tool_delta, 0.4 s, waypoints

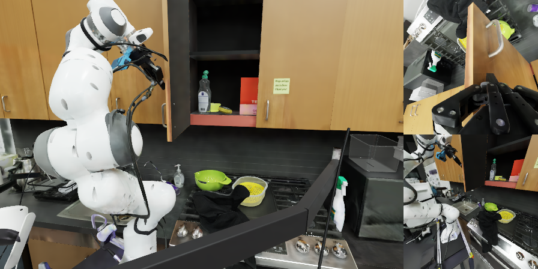R -152 5 890, 51 78 35, -57 0 82, 0. Camera 861, 0 22 98, 100 0 0

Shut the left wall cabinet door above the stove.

R417425573490493489501
